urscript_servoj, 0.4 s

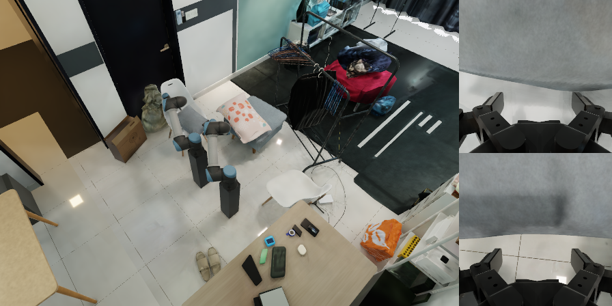R joints -127 -27 81 -162 -74 -40, 304 492 443, -5 41 -91, 99 11 -1, 85. L joints -112 -25 63 -119 -111 -209, 241 967 453, 27 -27 -92, -96 -18 -23, 85. Camera -817 -1176 2728, 39 45 -80, 75 -66 0
servoj([-2.2165, -0.4695, 1.4164, -2.8283, -1.2865, -0.7064]) # right
rq_move(0) # right
servoj([-1.9541, -0.4327, 1.1030, -2.0837, -1.9323, -3.6483]) # left
rq_move(1) # left

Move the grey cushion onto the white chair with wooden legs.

servoj([-2.2084, -0.4470, 1.3822, -2.8207, -1.2889, -0.6984]) # right
servoj([-1.9628, -0.4306, 1.1265, -2.1120, -1.9336, -3.6556]) # left
